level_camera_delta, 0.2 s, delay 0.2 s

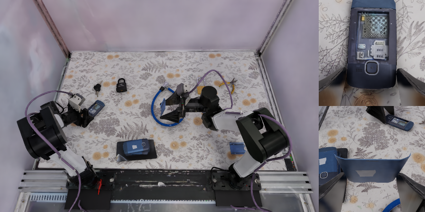R 1 772 431, -100 1 0, 0 1 100, 58. L -376 926 498, 48 51 71, 83 -2 -55, 57. Camera 950, -2 86 50, 100 2 0

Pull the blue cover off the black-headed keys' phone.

R500500500500500500459 L499496500501500502527
